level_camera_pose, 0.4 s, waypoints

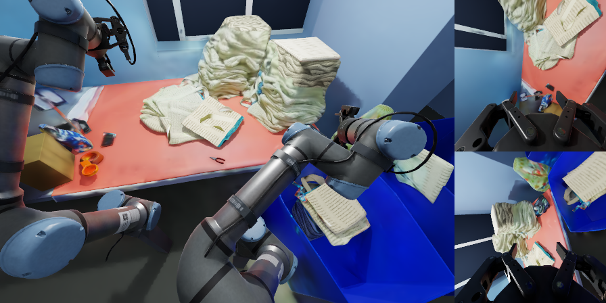R 386 450 472, 15 62 77, -13 78 -61, 87. L -418 285 646, -30 64 70, 26 76 -59, 87. Camera 980, 0 78 63, 100 0 0
R597612368515562577487578439087 L396571412470564570526576441087

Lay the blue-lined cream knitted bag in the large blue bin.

R602632401515570570482572433088 L396571412470564570526576441088
